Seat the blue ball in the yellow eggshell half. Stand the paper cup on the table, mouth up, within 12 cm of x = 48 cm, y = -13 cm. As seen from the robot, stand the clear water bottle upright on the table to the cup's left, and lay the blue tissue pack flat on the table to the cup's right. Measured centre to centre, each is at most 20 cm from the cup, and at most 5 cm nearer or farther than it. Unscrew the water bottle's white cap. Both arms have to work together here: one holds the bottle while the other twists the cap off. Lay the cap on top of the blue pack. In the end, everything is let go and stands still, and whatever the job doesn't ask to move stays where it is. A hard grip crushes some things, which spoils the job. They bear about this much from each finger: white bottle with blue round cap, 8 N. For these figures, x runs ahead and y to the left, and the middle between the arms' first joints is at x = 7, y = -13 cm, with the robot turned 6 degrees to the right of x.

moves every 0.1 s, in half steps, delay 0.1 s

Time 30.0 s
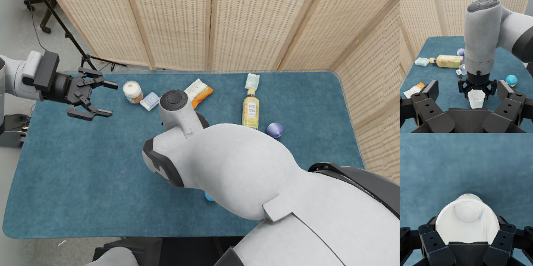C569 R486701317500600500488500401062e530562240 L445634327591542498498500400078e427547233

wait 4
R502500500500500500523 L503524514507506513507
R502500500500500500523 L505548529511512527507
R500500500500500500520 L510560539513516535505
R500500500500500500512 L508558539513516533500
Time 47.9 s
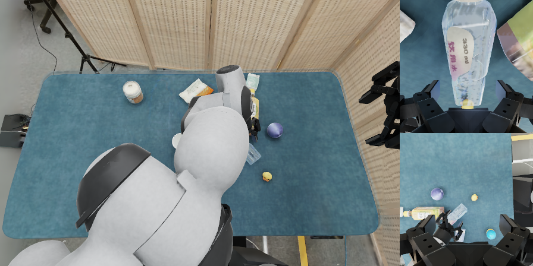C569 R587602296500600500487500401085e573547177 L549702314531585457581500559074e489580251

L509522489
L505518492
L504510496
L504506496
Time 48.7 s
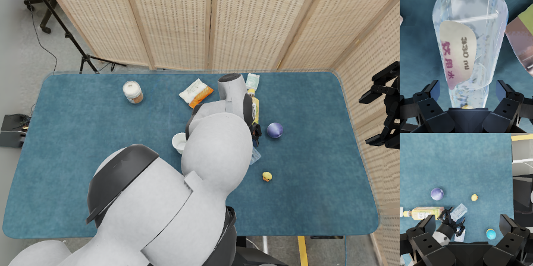C569 R587602296500600500487500401085e573547177 L552708311531585457581500559075e491582252

L504506496
hold
hold
hold
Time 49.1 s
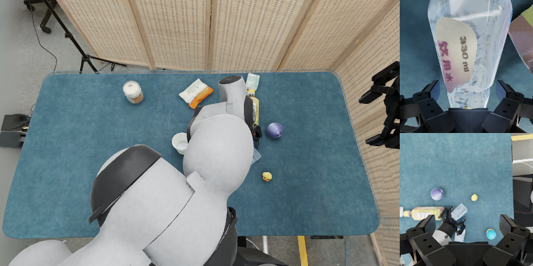C569 R587602296500600500487500401085e573547177 L552709311531585457581500559075e491583252

hold
R500500500500500500477 L500500500500500500460
R500500500500500500477 L500498500500500500460
R500500500500500500481 L500498500500500500460
R500500500500500500489 L500500500500500500460
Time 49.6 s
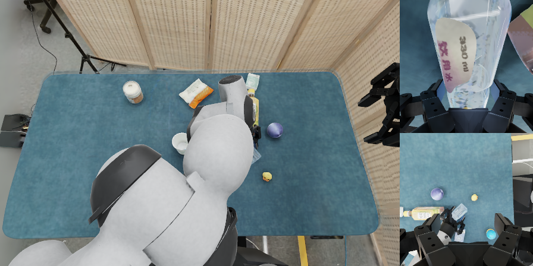C569 R587602296500600500487500401068e573547177 L552709311531585457581500559058e491583252

L500500500500500500460
L498500500500500500460
R474512503 L498498500500500500460
R449524509500496500500 L498494500500500500460
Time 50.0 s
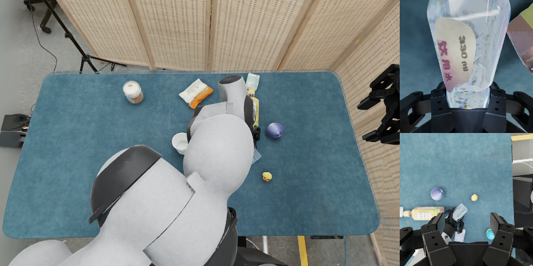C569 R587603296500600500487500401061e573547177 L552709311531585457581500559044e491582251

R441526510 L494466499502504500490
R455520508500496500500 L488436501504506498490
R465514507 L486416501506506499490
R475510506 L488446499
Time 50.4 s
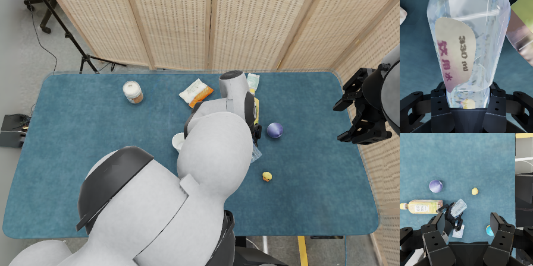C569 R576607297500600500491500400061e573547177 L551701311531586459582498557044e489578249

R473512507500498500500 L480462498508506499490
R469514507500496502500 L474456499515512495490
R457518508 L464430500517514494490
R471512507 L474444497510508497490
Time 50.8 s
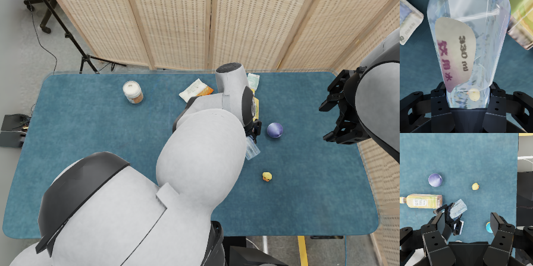C569 R570610298500600500493500400061e573547178 L547690312531588463586491551044e484570245

R475510508500498500500 L476460502510508497490
R469514507500496500500 L474458503517512496490
R457520508 L466432503519514494490
R471514507 L472446499510510497490
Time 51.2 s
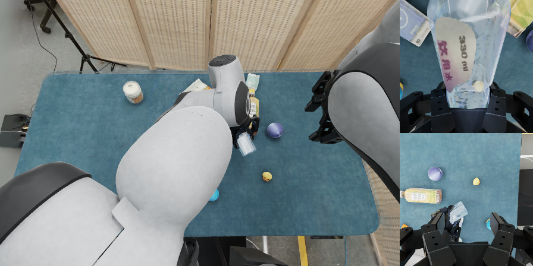C569 R563613299500600500495500400061e572546179 L541680312531590470589483542044e477562240

R475510506500498502500 L476458500510510497490
R469512505500496502500 L476458504514512497490
R457518508 L466432503519514494490
R471514507498498500500 L472448499511510495490
